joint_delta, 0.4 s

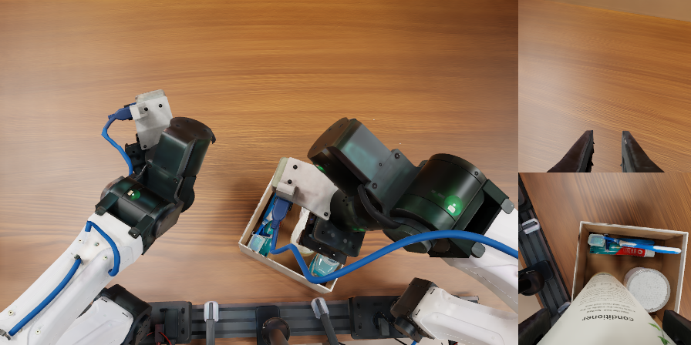R joints 50 68 82 -82 -8 -18, 136 -58 282, 13 37 -92, 92 -39 -2, 71. L joints -33 65 44 -25 -41 -31, 310 185 209, 79 27 -55, 32 -95 -1, 20. Camera 3 22 890, 31 -1 -95, -3 -100 0

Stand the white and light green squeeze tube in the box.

R558481486523547607461 L508489500506516525499
